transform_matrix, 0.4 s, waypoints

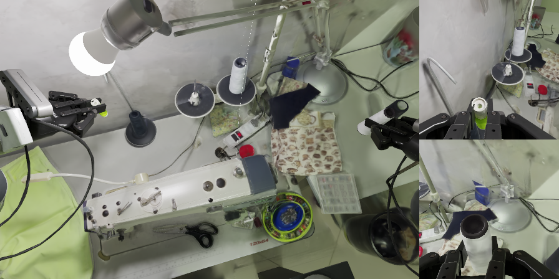R 408 -522 225, 81 8 -58, 10 -99 0, 34. L 596 151 281, 40 -75 -54, -88 -47 0, 18. Camera 226 -30 831, 37 -9 -93, -25 -97 0
right matrix: 0.577 0.101 0.811 0.408 0.055 -0.995 0.085 -0.522 0.815 -0.004 -0.579 0.225; gripper: 0.034
left matrix: 0.252 -0.882 0.398 0.596 -0.472 -0.471 -0.745 0.151 0.845 0.000 -0.535 0.281; gripper: 0.018

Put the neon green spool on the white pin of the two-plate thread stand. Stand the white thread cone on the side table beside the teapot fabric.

right matrix: 0.571 0.091 0.816 0.393 0.052 -0.996 0.075 -0.582 0.819 0.000 -0.573 0.113; gripper: 0.000
left matrix: 0.248 -0.888 0.387 0.595 -0.470 -0.460 -0.754 0.060 0.847 0.005 -0.531 0.281; gripper: 0.000
